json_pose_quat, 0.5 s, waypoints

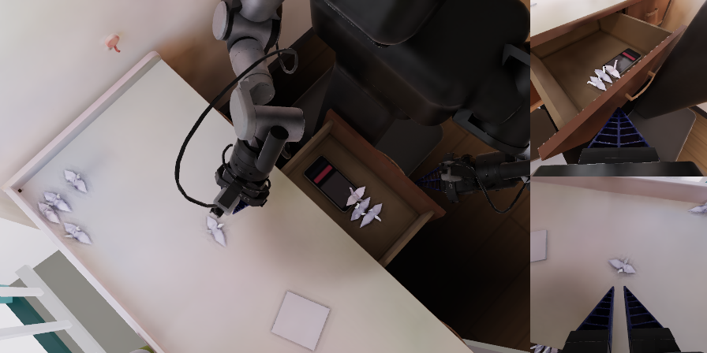R 393 -48 73, 57 12 -81, 20 -98 0, 19. L 6 226 -51, 56 -56 -61, -70 -71 0, 0. Camera 469 136 1250, -15 -15 -98, -70 72 0
{"right": {"position": [0.393, -0.048, 0.073], "rotation": [0.031, -0.947, -0.097, -0.306], "gripper": 0.019}, "left": {"position": [0.006, 0.226, -0.051], "rotation": [0.167, 0.829, -0.342, 0.409], "gripper": 0.000}}

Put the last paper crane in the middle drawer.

{"right": {"position": [0.430, -0.044, 0.036], "rotation": [0.023, -0.948, -0.075, -0.309], "gripper": 0.020}, "left": {"position": [0.007, 0.226, -0.051]}}
